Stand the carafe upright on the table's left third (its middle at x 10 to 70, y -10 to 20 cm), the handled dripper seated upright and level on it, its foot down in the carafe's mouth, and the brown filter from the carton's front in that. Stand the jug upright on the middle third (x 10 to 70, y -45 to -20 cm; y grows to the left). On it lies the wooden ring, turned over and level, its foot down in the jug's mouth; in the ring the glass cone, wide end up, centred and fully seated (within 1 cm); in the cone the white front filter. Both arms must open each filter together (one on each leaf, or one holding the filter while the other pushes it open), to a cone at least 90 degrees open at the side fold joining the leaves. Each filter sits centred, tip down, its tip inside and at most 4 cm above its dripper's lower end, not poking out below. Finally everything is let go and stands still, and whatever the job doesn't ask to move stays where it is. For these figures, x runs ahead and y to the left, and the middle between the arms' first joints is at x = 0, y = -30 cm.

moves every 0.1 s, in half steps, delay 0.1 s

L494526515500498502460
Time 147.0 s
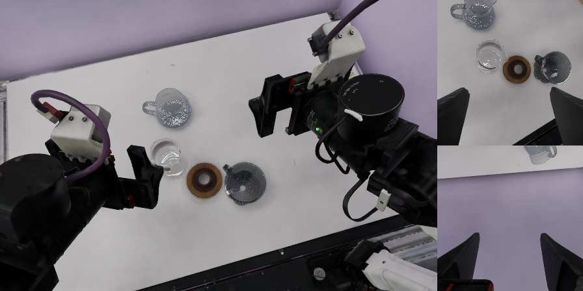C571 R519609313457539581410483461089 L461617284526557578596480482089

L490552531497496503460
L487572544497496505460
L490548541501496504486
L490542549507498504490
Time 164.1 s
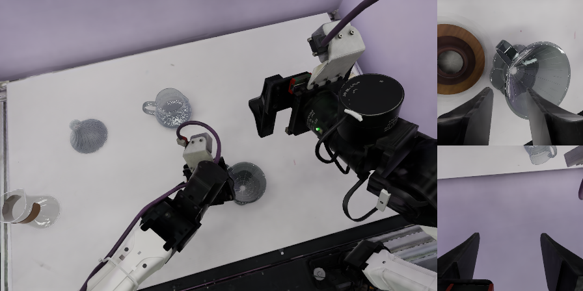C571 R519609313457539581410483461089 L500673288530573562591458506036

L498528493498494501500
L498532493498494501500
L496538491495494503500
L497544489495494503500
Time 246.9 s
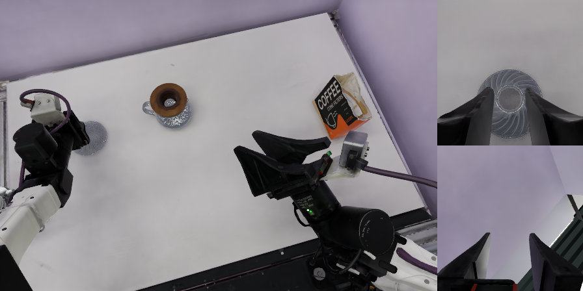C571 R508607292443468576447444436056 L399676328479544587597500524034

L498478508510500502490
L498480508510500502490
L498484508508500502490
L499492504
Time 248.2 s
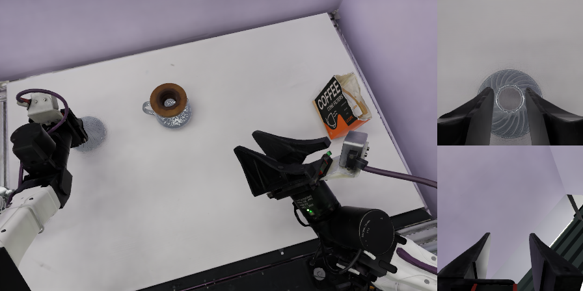C571 R508607292443468576447444436053 L398673330478539589597500524034

R474502522478488498487 L528438488505500479490
R463506530470484496500 L547428487511500464490
R455512530464480495500 L561436487513502450490
R450522526461476492500 L570456483510502443490
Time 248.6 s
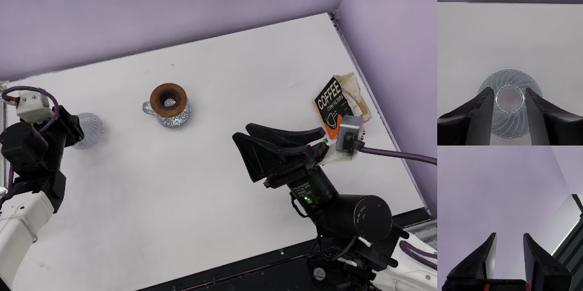C571 R505605296442473577449438440038 L400662328480536591597492524034

R448528524459474492500 L576476478508504438490
R450530525459474492500 L581488475506504436490
R451528523458474493500 L584486478506506436490
R451526521458474493500 L585476481509506434490
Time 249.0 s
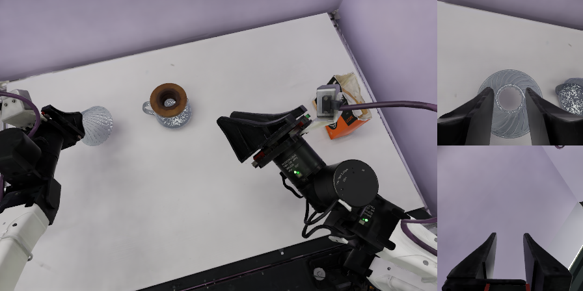C571 R499606302435487575452430447038 L408655325488532594592467523034

R454524519458474495500 L583466482510504435490
R454520517458474495500 L583460484512504435490
R456520518458476495500 L582456486514504436490
R456520518456476495500 L580454487516504436490
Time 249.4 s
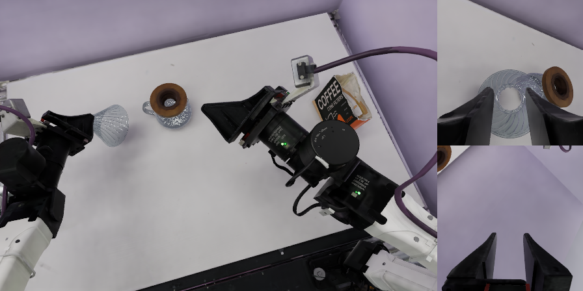C571 R492607308428501570456422456038 L418650321497528596579442519034

R458520518456476495500 L578452487516504436490
R460520519456476495500 L576452486516504436490
R461520517458476495500 L574448486516504436490
R461520515458476495500 L574446486516502436490
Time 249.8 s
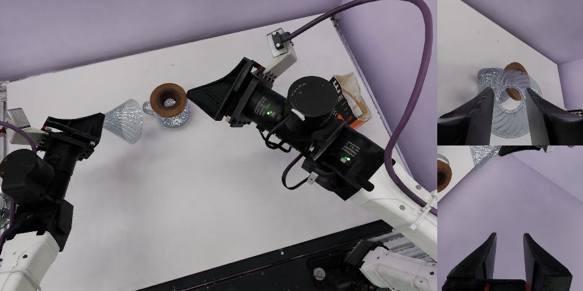C571 R485608314422514561458416467038 L428643318504520598561422514034

R462520513458476495500 L572446485516502436490
R462518513456478495500 L569446487516500436490
R474516504466484495500 L545460495512498452490
R482516499470486496500 L536464497511496455490
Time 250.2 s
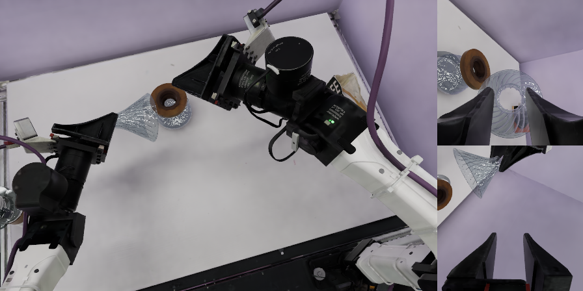C571 R479609319418525551459411478038 L440636315511511599539408506034

R487514495474486497500 L530466497511496457490
R487506501478488498500 L533468494510496459490
R491506502482490497500 L526474496508498469490
R495508497486492498500 L521476499507498471490
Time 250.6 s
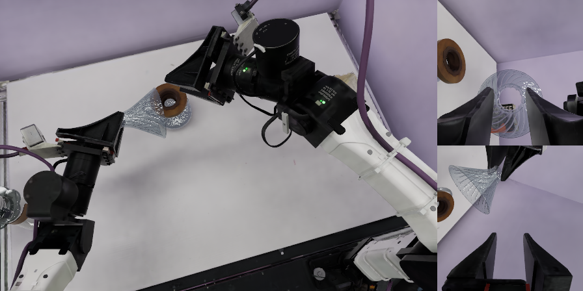C571 R476610320416531544459410485038 L445632313512504599523403501034

R497508495488494499500 L516480500506496475490
R499504496490496499500 L518486501504498474490
R498500500492496500500 L519488499504498476490
R498500500492496500500 L516486500503498478490
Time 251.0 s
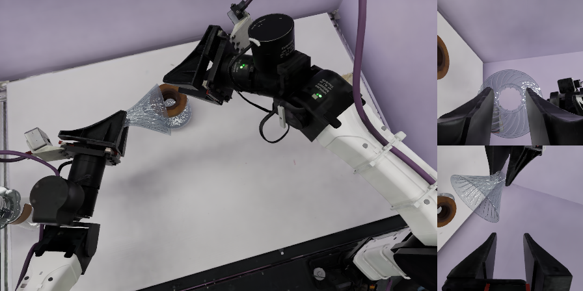C571 R475611320415533541459410488038 L447629313512500599514401498034

R498502500492496500500 L516486500503498478490
R498502500492496500500 L516486500503498480490
R499504498494496499500 L512490501503498482490
R500502498494498499500 L508496502502498486490
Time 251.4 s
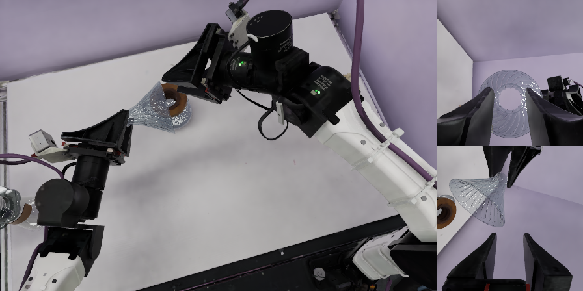C571 R475611320415534539459409489038 L450627312511497599507400496034

L503498503501498490490
L503502503500498492490
L505502503500500494490
L505502503500500494490
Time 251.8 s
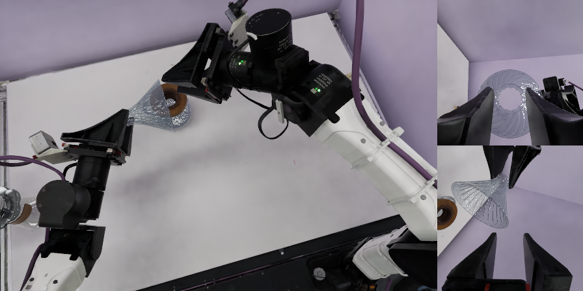C571 R475611320415535538459409490038 L450626312510496599504400496034

L505502503
L503504505
L501506504
L499508504
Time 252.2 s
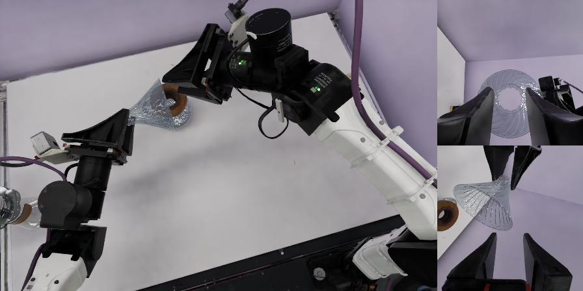C571 R475611320415536538458410492038 L450626312510495599502400495034

L499508504
L501508504
L501510504
L499506504
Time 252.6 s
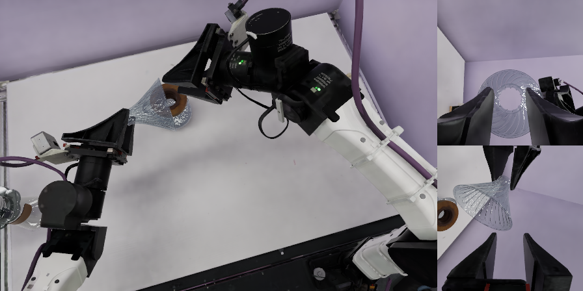C571 R475611320415536538458409491038 L450626312510495599501400495034

hold
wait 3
R486508497502498500500
R475514494
R468518494502496500500
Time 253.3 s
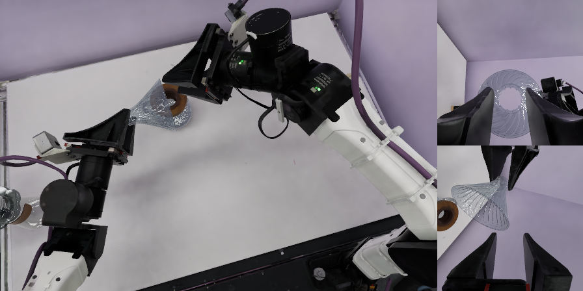C571 R475611320415536538458409492038 L450627312510496599501400496034

R467520494
R467518492
R471512491
R479508495
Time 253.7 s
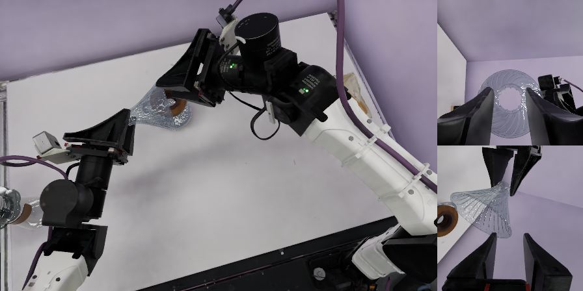C571 R471614319414536535458409491038 L450627312510496599501400496034

R480512497
R480518499
R476522496
R476524496
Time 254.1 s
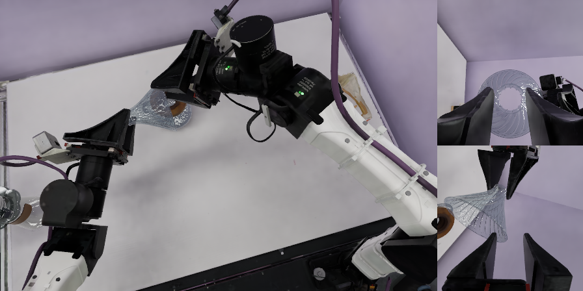C571 R469613318413535535459409490038 L450627312510496599501400496034

R482522497
R488520499
R491518502
R492518500
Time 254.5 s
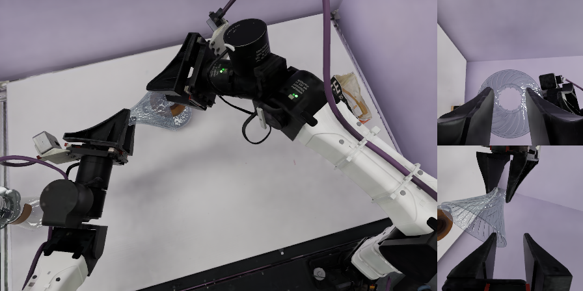C571 R467614318413535535460409490038 L450627312510496599501400496034

R492518500
R492518500
R492518498
R496516499
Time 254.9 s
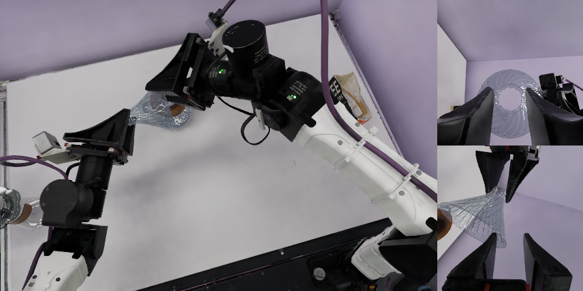C571 R467614318413534536460409490038 L450627312510496599501400496034

R498510501
hold
hold
hold
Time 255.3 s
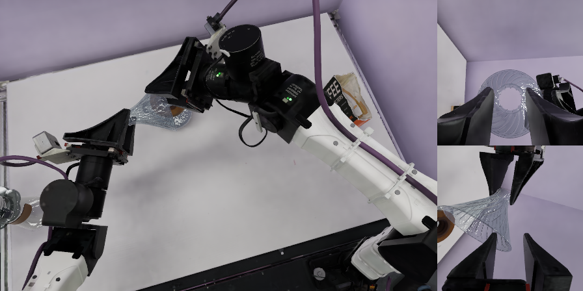C571 R466616318414535537459409490038 L450627312510496599501400496034

hold
hold
R502500499500500500461
R500500498500500500461
R500500498500500500476
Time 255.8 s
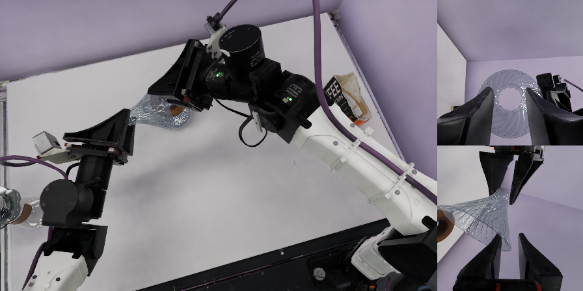C571 R466616318414535537459410490014 L450627312510496599501400496034

hold
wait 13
L502500499500500500524
L502500499500500500524
L500500498500500500523
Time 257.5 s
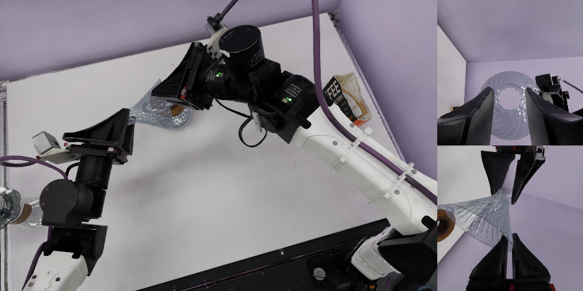C571 R466617318414536537458410490005 L450626313510496599501400496044

R502492500 L500506498
R501490502 L500512500
R501490502 L500514500
R501490502 L500514500
R501490502 L500514500
R501490502 L500514500
R502490500 L500514500
R502490500 L500514500
R502490500 L500514500
R502490500 L500514500
R500492500 L500514500
R500490500 L500512500
R500492500 L500512500
R500492500 L500512500
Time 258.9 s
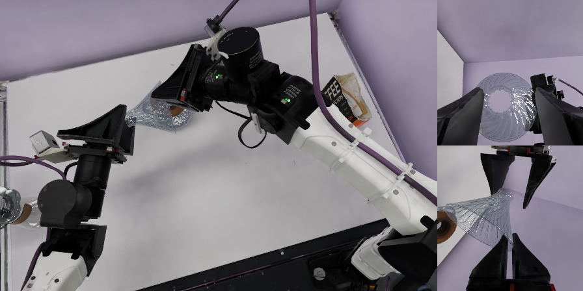C571 R466617318414536537458410491005 L450625312510495599501400494056

R500492500 L500510500
R500492498 L500508500
R500494498 L500506500
L500504502
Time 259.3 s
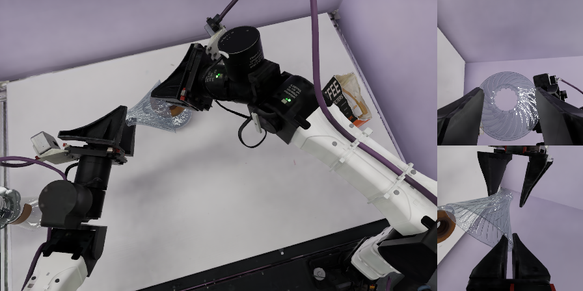C571 R466617318414536537458410490005 L450626312510495599501400495056

L500502502
L500502502
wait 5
L483500477
L466500454
L453508443502502507500
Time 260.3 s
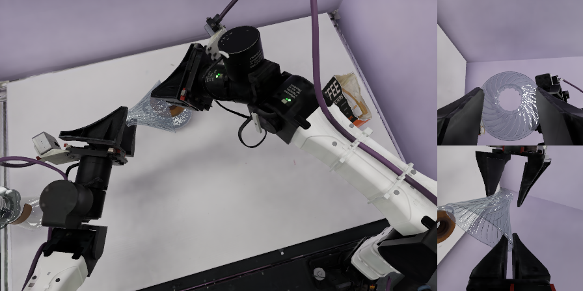C571 R466617318414536537458410490005 L450628311510497599501400497056

L444502442507506512500
R502508500511494490496 L458516477512512526500
R506518501521486481496 L478536507513520538500
R508526502532480471496 L493546529517524548500
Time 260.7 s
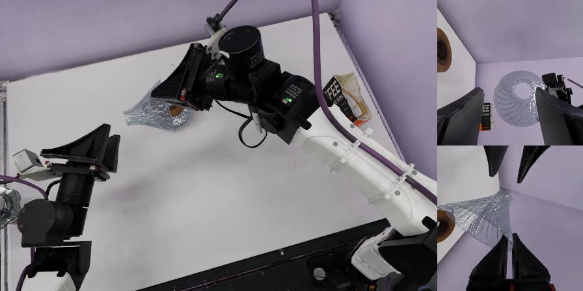C571 R466616317414536537458410489005 L440632306510499600507400498056

R508534502538476466496 L497550536518526552500
R507552504539476460496 L494532540525526554500
R506570508536476456496 L491512543531526555500
R505582512535476453496 L490498549537528557500
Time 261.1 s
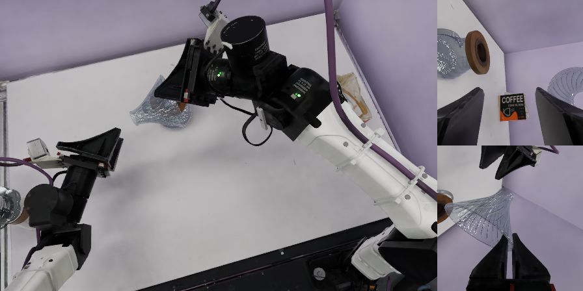C571 R469613316414537536451419468005 L438649311520505598527404500056

R504588516535476451496 L488500548537526557500
R502592515535476451496 L488508548535526558500
R500590515538478450496 L486518548531526557500
R497586518539478452496 L485522550531526557500
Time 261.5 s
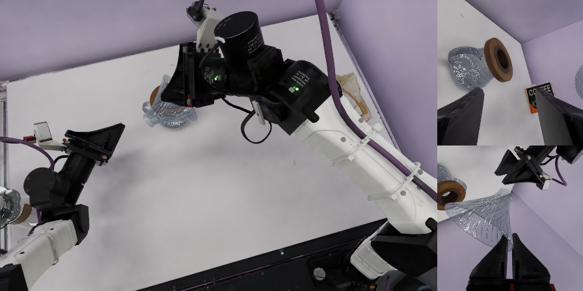C571 R470618317417545534444435449005 L436657318531504595547413488056

R495582519539478452496 L483526551529524557500
R494582525539478452496 L481530551527524556500
R493582529540478450496 L481534551527524556500
R492582531540478450496 L485516535520518542500
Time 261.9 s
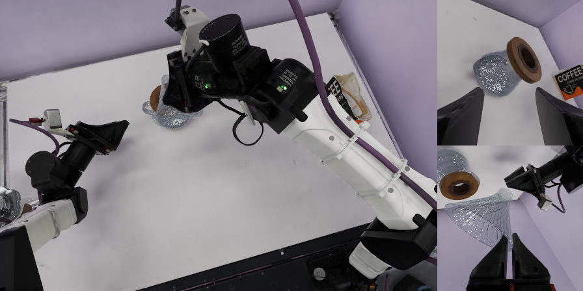C571 R469622318421551534442456432005 L433665326541505591565428475056

R490584531540478448496 L491504520513512528500
R490584532540478448496 L496490507509506515500
R487582534540478448496 L496482507510504509500
R484582537540480448496 L494478509509502506500
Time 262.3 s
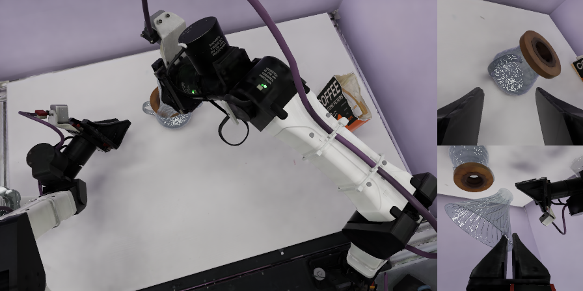C571 R467627321426557537445481419005 L433669328545507589572438468056

R484580539540480448496 L494478509507502504500
R481580541540480448496 L494478509507502504500
R483580543540480448496 L495484505
R483580543540480448496 L498492501
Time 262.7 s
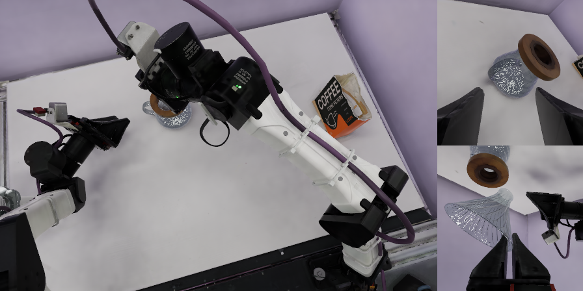C571 R463631325432561541452506412004 L432667329546505589573441465056

R483582543541480446496 L500496500
R486584540538480448496 L500496500
R489584536535482451496 L500496500
R494582532530486454496 L500496500
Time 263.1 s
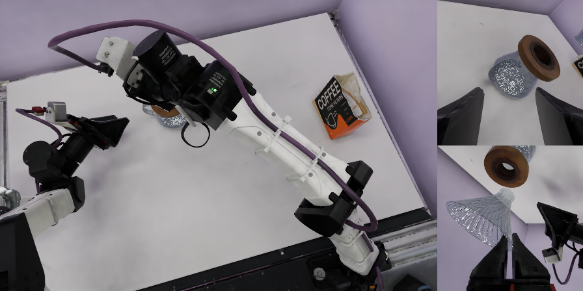C571 R459635330437563546464529411004 L432667329546505588573441465056

R497574526522490462496 L500496500
R498566522518494471496
R500564516512498476496 L500496500
R500566516509500480496 L500496500
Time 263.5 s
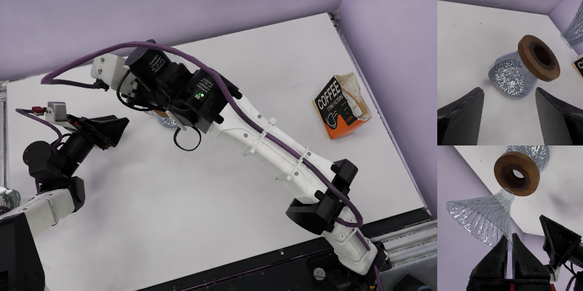C571 R458641332441565548474541413004 L432667329547505588573441465056

R500560515509500482496
R497552514510500486496
R497546512509500488496
R499536510507500487496
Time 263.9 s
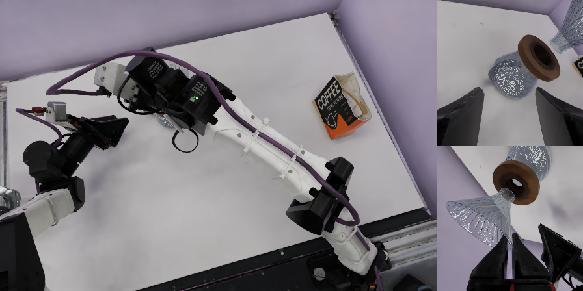C571 R458646333444567548476543413004 L432667329547505588573441465056

R500520508508500492496
R500512508508500492496
R500512508508502492496
R502514507506502491496
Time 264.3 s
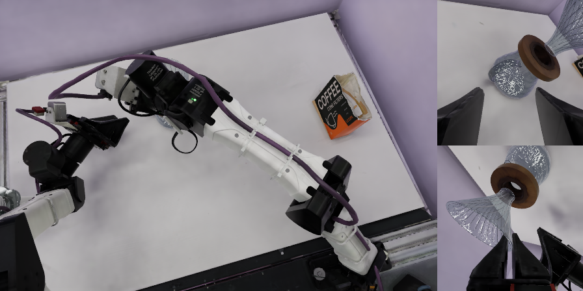C571 R458648333444567549477544413004 L432667329547505588573441465056

R500514506506502493496
R501514504503500495496
R501516504
R501518502
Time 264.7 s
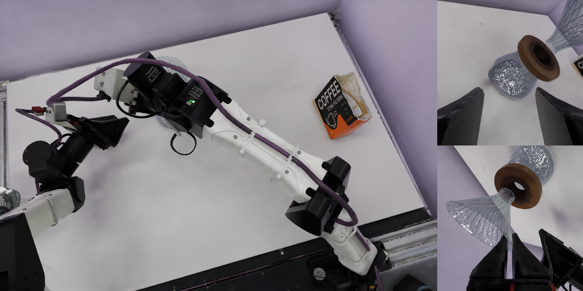C571 R458647334445567551478547415004 L432667329546505588573441465056

R502518500
R502514500
R500512500
R500512500
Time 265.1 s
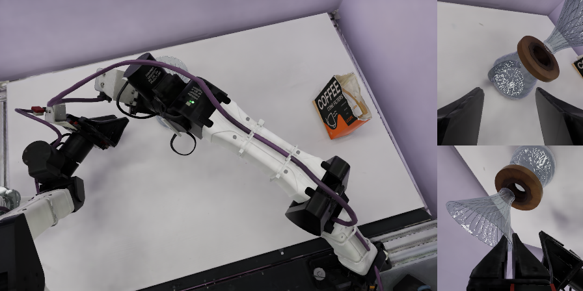C571 R458648334446567551478548415004 L432666329546505588573441465056

R500510500
R500510500
R500508500
R500508500
R500508500
R500506500
R500504500
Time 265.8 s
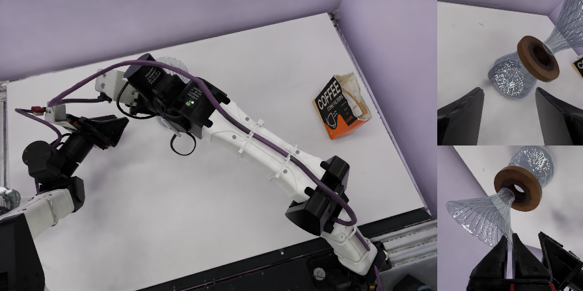C571 R458649334446567551479547415004 L432666329546505588573441465056

hold
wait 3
R495502497500500498496
R489504493500500494496
R485506492500500492496
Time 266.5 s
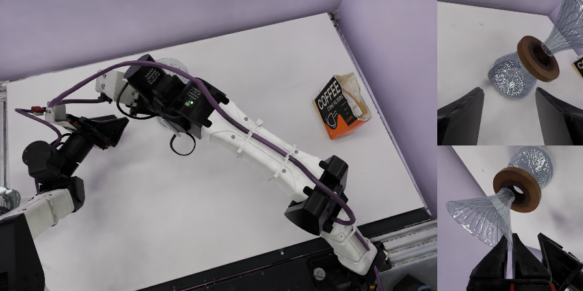C571 R458650334447568551479547414004 L432666329546505588573441465056

R485504488502502490496
R496504484502502492496
R504504484502502492496
R509506490
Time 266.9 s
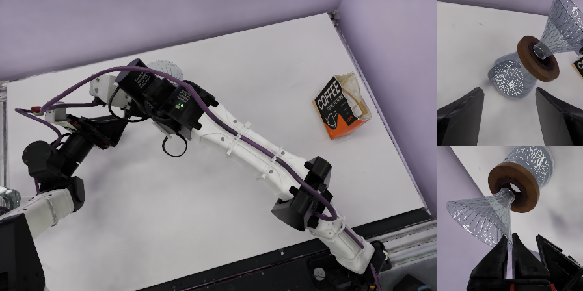C571 R454653334448569551480548415004 L432666329546505588573441465056

R510512492
R513518491
R514520487495500495496
R516520487493500494496
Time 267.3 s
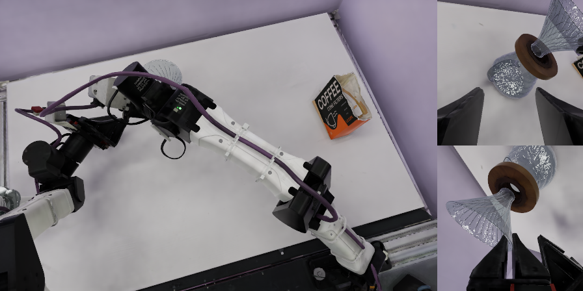C571 R453653334448567553479551416004 L432666329546505588573441465056

R514520487494500492496
R516518486492500492496
R516518486492500492496
R516518486492500492496
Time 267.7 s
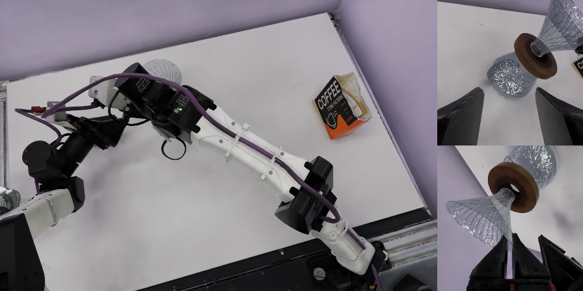C571 R453653334448566554479551417004 L432666329546505588573441465056

R516518486492500492496
R516518486492500492496
R516518486492500492496
R516518487492500492496
R516518487492500492496
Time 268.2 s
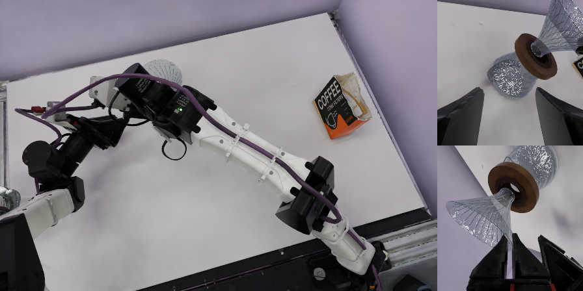C571 R453653334448566554479551417004 L432666329546505588573441465056

R514518487492500492496
R511514488493500494496
R508514492495500495496
R490482508506502508496
